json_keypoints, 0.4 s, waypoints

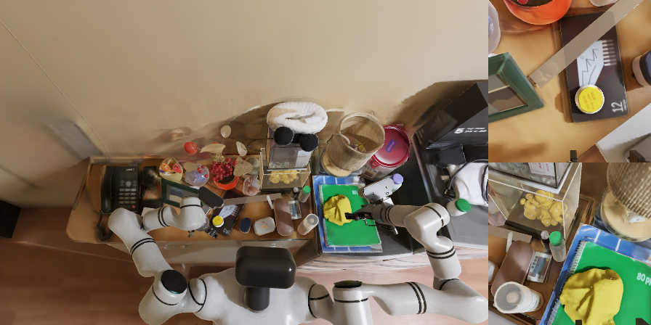R 285 -348 254, 30 13 -95, 44 -90 1, 64. L 223 190 118, 3 -2 -100, -53 -85 0, 64. Camera 23 34 1190, 42 2 -91, 5 -100 0
{"right": {"points": [249.0, -364.0, 367.3, 266.2, -310.5, 253.4, 303.1, -385.4, 254.4]}, "left": {"points": [219.4, 192.4, 238.2, 200.2, 154.8, 118.2, 244.8, 226.0, 118.2]}}

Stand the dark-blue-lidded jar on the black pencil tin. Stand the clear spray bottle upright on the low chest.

{"right": {"points": [224.3, -322.6, 363.4, 230.3, -267.9, 248.8, 278.7, -336.3, 249.3]}, "left": {"points": [214.0, 125.0, 241.9, 201.6, 85.0, 121.8, 234.5, 162.4, 122.1]}}
